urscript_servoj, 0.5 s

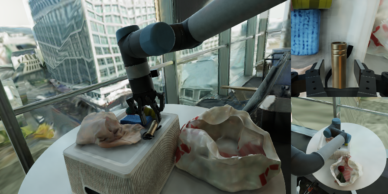R joints -178 -64 83 -102 -95 54, 627 133 201, -11 -8 -99, -78 -61 14, 42. Camera 170 422 471, 81 -49 -33, -55 -82 -12
servoj([-3.1121, -1.1141, 1.4422, -1.7875, -1.6518, 0.9444])
rq_move(128)

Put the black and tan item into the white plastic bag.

servoj([-3.1144, -1.1010, 1.4806, -1.8328, -1.6585, 0.9292])
rq_move(137)
